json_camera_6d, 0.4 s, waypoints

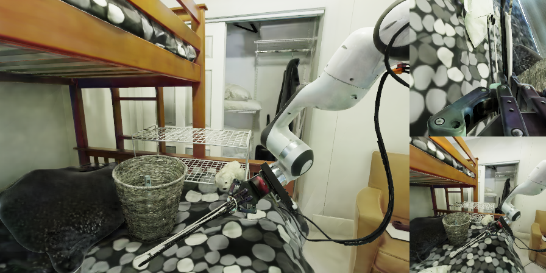R 67 233 649, -86 45 -22, -50 -82 28, 9. Camera 547, 1 -98 -20
{"arm": {"position": [0.067, 0.233, 0.649], "rotation": [0.058, -0.350, -0.935, -0.498, -0.822, 0.276], "gripper": 0.009}}

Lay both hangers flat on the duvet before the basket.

{"arm": {"position": [0.090, 0.291, 0.646], "rotation": [0.076, -0.328, -0.942, -0.455, -0.852, 0.260], "gripper": 0.000}}
